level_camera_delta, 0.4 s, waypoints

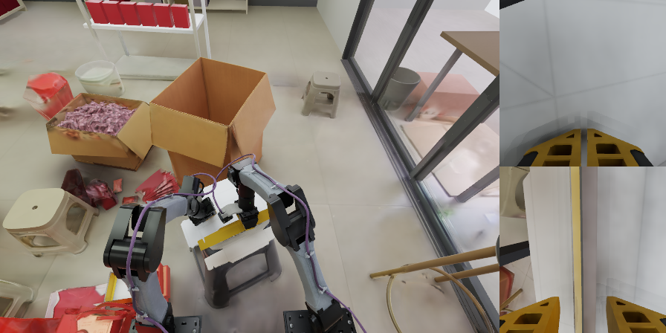R -2 802 378, -3 91 -41, -42 36 83, 27. L -138 841 443, 36 88 31, 80 -46 38, 0. Camera 1345, 1 77 63, 100 -2 0

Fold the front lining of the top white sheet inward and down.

R500487500502500501501 L491526487493500504500
